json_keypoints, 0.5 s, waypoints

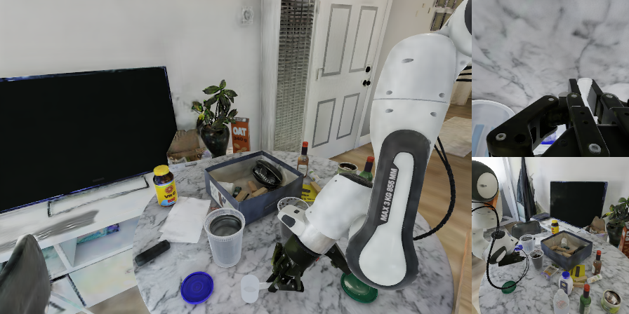R 474 276 31, 29 38 -88, -80 60 -1, 15. Camera 264 587 589, 65 -61 -46, -69 -72 -3
{"arm": {"points": [438.6, 230.3, 136.2, 487.6, 265.5, 31.0, 459.7, 286.4, 30.8]}}

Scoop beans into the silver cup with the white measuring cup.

{"arm": {"points": [437.0, 228.8, 136.3, 496.5, 255.2, 30.4, 444.6, 293.7, 30.6]}}
